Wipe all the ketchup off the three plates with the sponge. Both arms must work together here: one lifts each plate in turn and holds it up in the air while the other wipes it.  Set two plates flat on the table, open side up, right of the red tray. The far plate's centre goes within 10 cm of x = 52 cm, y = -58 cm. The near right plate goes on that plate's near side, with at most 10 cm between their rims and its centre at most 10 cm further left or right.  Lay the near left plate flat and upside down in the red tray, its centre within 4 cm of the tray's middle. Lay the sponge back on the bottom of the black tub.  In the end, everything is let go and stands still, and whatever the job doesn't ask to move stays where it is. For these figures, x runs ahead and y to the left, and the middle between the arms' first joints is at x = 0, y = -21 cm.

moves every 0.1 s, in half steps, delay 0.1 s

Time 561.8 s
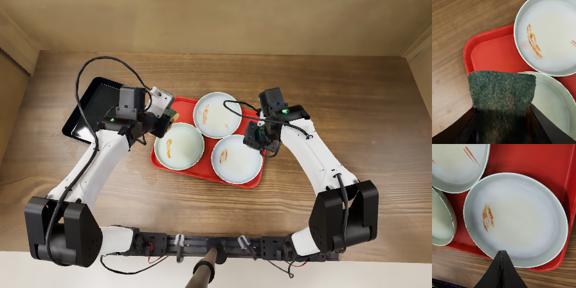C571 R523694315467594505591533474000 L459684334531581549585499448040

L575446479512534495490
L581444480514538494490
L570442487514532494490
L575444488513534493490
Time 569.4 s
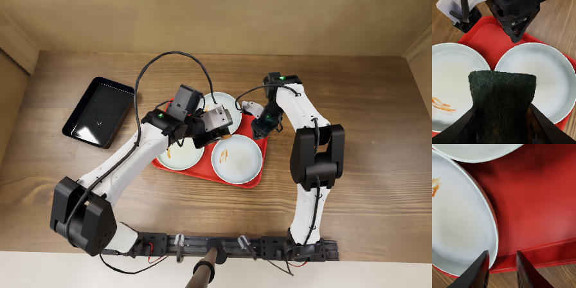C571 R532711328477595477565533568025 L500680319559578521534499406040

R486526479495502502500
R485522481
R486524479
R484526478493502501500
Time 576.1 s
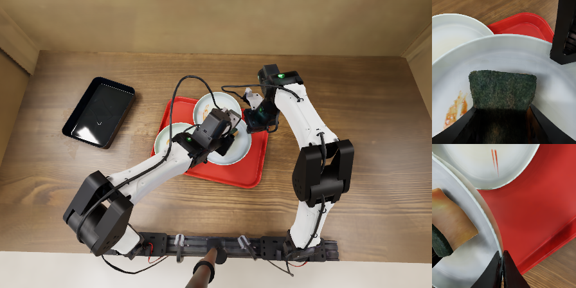C571 R523695327468594486590534527003 L506692324539578549579498439040

L472514528497500496490
L455516521498500495490
L457520491501500498490
L469520456500504500490
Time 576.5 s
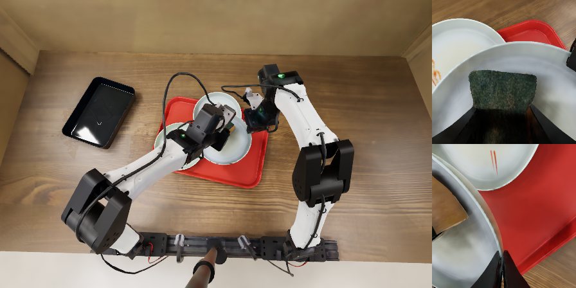C571 R523695327469594487590534527003 L503691327541576550580495441040

L489518444502504501490
L501518446503502504490
L519518451502502508490
L526516459502498510490
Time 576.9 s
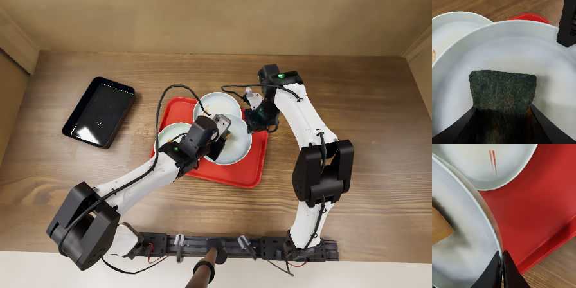C571 R523695327469594487590533527003 L501691321543573553580497439040

L532516474499498511490
L535516485498496512490
L528516499496494512490
L527514510495496509490
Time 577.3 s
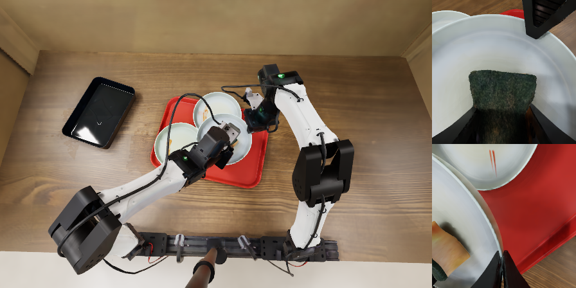C571 R523695327469594487590533527003 L507691314541574554578502438040

L511514531494496508490
L501514550491498509490
L493514560486498504490
L486514565480500499490
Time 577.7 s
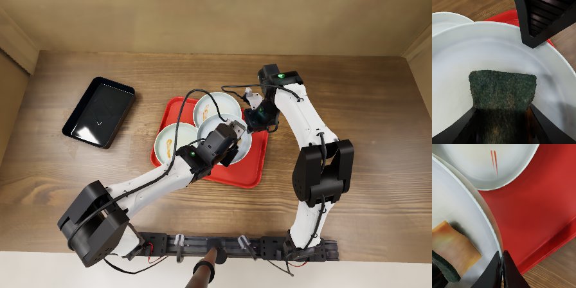C571 R523695327469594487590534527003 L509691317538576553579502439040

L487518554483502498490
L493518546488504496490
L487518529493506496490
L476518524495506497490
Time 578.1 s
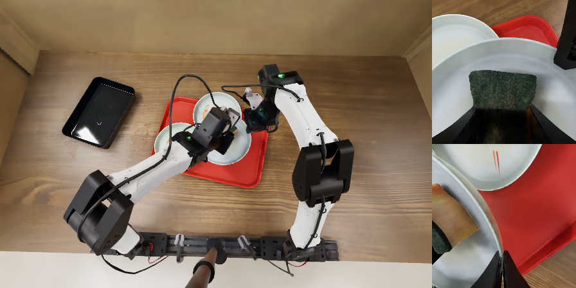C571 R523695327468594486590535527003 L506691325539578549581497441040

L463518505499504497490
L455522483501504498490
L469520456500504500490
L485520447502504501490
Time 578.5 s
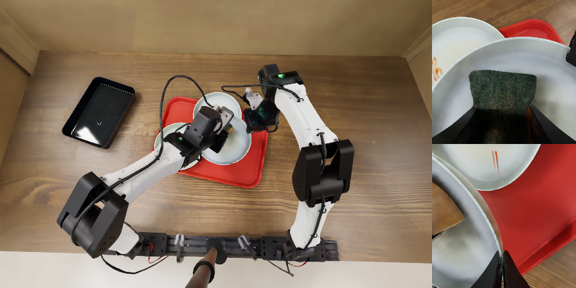C571 R523695327468594487590534527003 L502691325542575552580496441040

L512518468498502508490
L533516486494502515490
L527478501493500512490
L518440512496498507490
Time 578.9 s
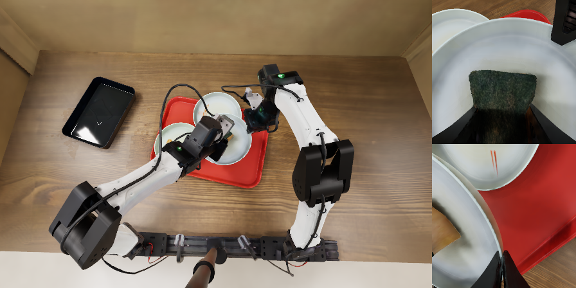C571 R523695327469594487590534527003 L503691319541576551579499439040

L508418518
L509406521505496496490
L509426516506498494490
L509448516506498494490
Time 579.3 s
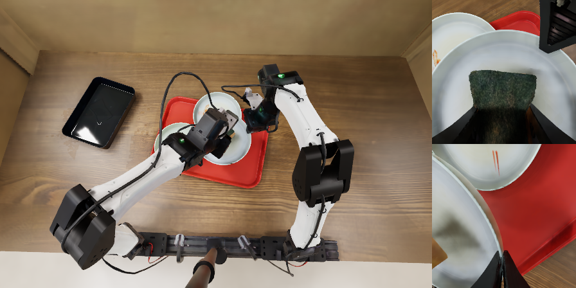C571 R523695327468594486590535527003 L503683319538579548579499439040

L507470513
L505478512
L507478513
L507478513
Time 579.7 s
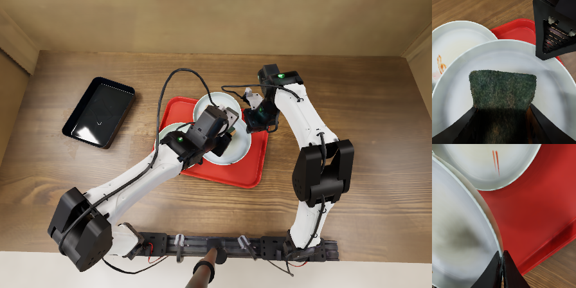C571 R523695327468594486590535527003 L504681320538579549579499439040

L506484510
L502496505
hold
L499504502
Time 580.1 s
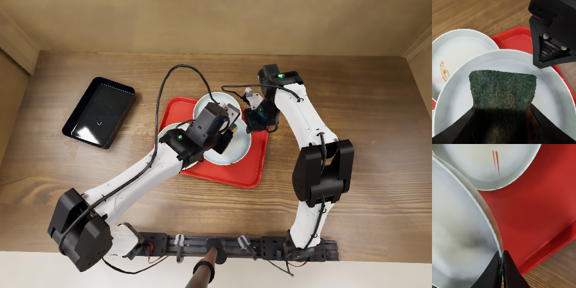C571 R523695327468594486590535527003 L505678321539577550579499439040

L499504502
L499504502
L499504502
L500504500
L500506500
L500506500
L500506500
L500506500
R514500496500504500499 L491504491
R525502491500506500499 L484502480
R548506478500512500499 L468500458
R573510469497520501499 L451500438
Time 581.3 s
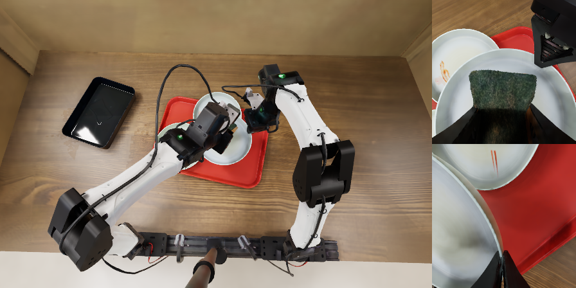C571 R524695327468594487590534526003 L504678320539578550580499439040

R576512468497520501499 L447494438
R577516466497520501499 L451492438
R574518462497520501499 L451500435
R579518458496520500499 L449506430
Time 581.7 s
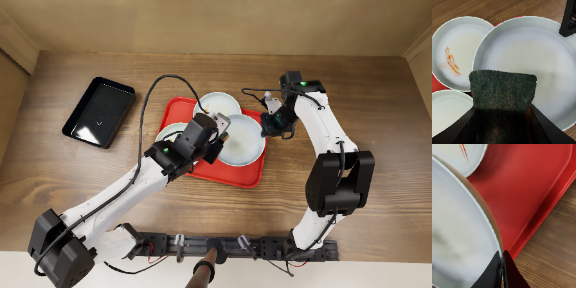C571 R536696323467594492593534515003 L497676312539577550580499440040

R581518459497520501499 L451504431
R581518459497520501499 L451504431
R581518459497520501499 L450506433
R581520459497520501499 L450508433
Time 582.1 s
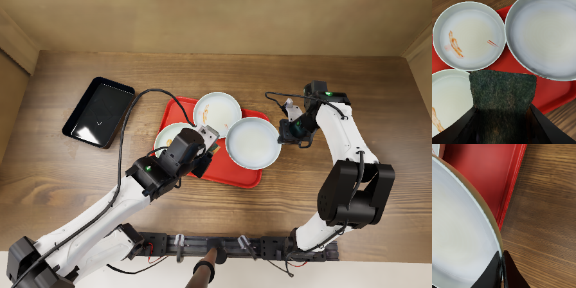C571 R550697318466594496594534503003 L489675303539577550580499440040

R579520458497520501499 L452508433
R577522457497520501499 L453510434
R577520457497518501499 L461512445
R577520457497518501499 L468514458
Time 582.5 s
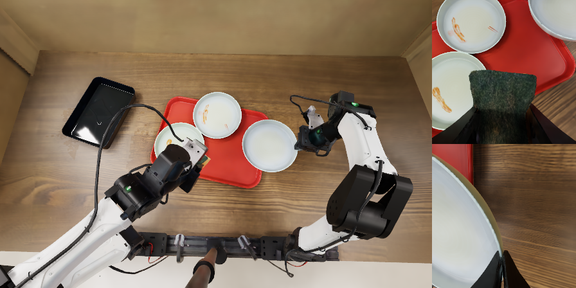C571 R564698313466594500593534490003 L482674293539577551580499440040

R577522457497518501499 L473518465
R575522456497518501499 L480520474
R575522456497518501499 L488520480
R573522457496518503499 L490522485
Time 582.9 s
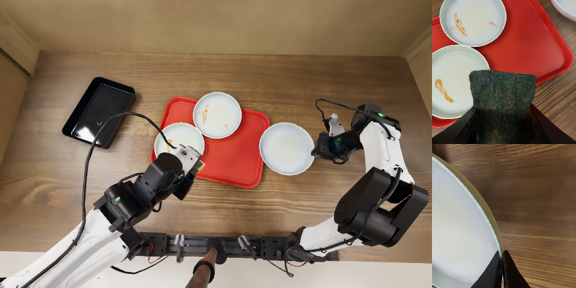C571 R578700308466594505592534479003 L479673290540576551580499440040

R574524455496520503499 L491522486
R573528457495520504499 L491522486
R572530459495518504499 L491520486
R571542461495518504499 L494514490
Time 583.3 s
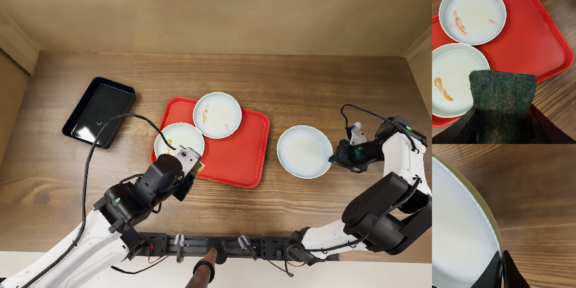C571 R592700303468594510588534467003 L479674289539577551580499440040

R568548466495516504499 L497508494
R554544475495512504499 L499504497
R536550483495508504499
R527552492498504504499
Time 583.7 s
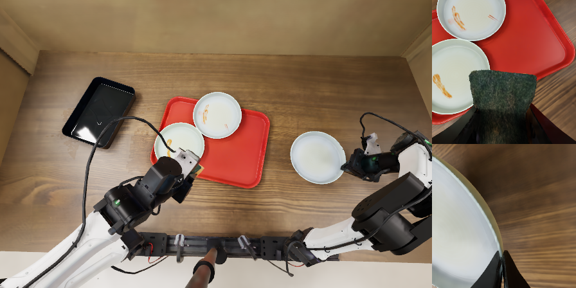C571 R603705298468594512584534459003 L478676288539577550580499440040

R519554490497504505499
R510552485494504506499
R501544485494504508499
R492542485494502508499
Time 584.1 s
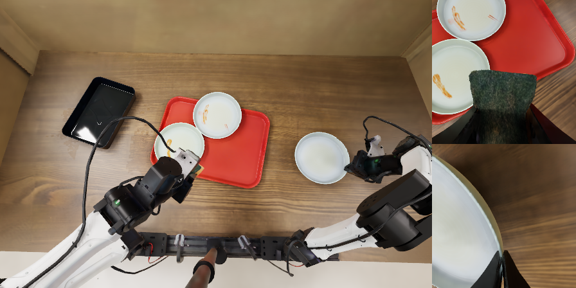C571 R607709298471594515584533458003 L478676288539577550580499440040

R489546483493502510499
R487548482493502510499
R484552478492502511499
R484552478492502511499
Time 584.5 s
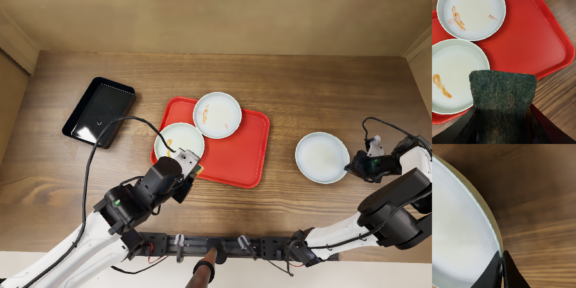C571 R608711299471595516585532458003 L478676288539577550580499440040

R484550478492502511499
R482544479492502511499
R482538479493500510499
R482534479493500510499
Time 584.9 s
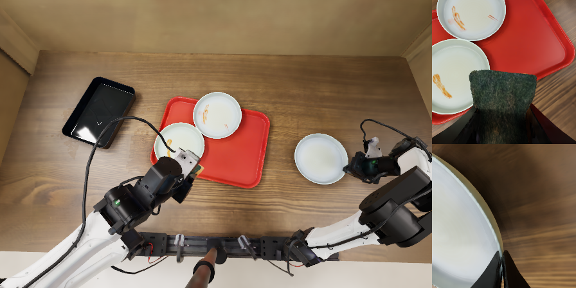C571 R608714299471595515584533457003 L478676288539577550580499440040

R484532480493502510499
R484532480493502510499
R484532480493502510499
R486526484493502510499
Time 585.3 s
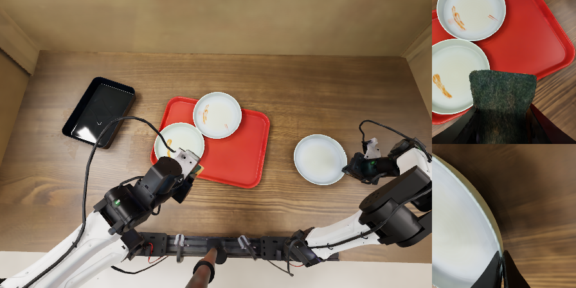C571 R608715298470594514584533457003 L478676288539577550580499440040

R491514491497500505499
R497504496
hold
hold
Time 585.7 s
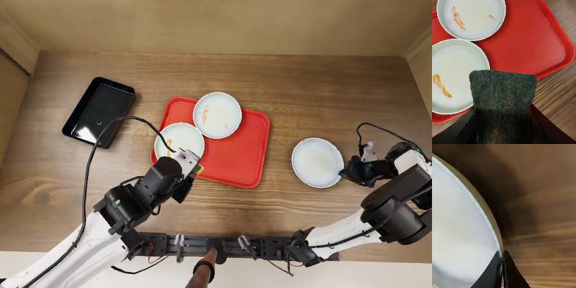C571 R606718296467594512583535456003 L478676288539577550580499440040

hold
hold
R499500502500500500525
R499500502500500500525
R499500502500500500515
